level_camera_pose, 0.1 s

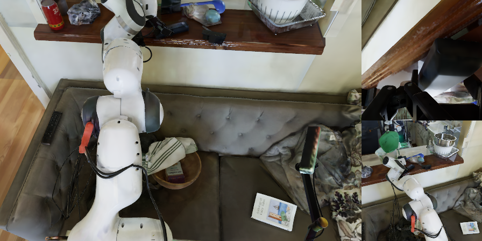R -59 759 1010, 57 72 39, -56 0 83, 65. Camera 775, 0 83 56, 100 0 0
R485690503557572539444500583065

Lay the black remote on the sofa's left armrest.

R486689503559571539444500583024
